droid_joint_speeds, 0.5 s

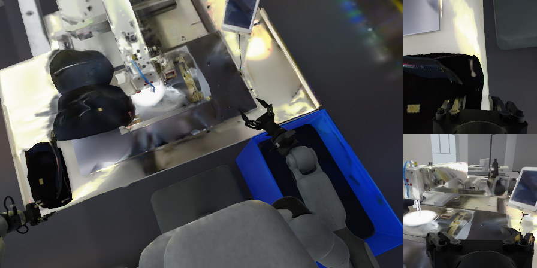R joints 71 -61 -123 119 33 -6 -19, 416 -347 193, 93 23 -28, 24 -97 1, 89. L joints 142 20 -48 -60 -22 -36 25, 349 604 4, 16 -27 -95, -98 6 -18, 45. Camera 141 -29 1187, 23 -9 -97, -37 -93 0

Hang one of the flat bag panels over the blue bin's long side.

[0.00, 0.00, 0.00, 0.00, 0.00, 0.00, 0.00, 0.00, 0.00, -0.02, -0.04, 0.00, 0.01, -0.01, 0.04, 0.55]
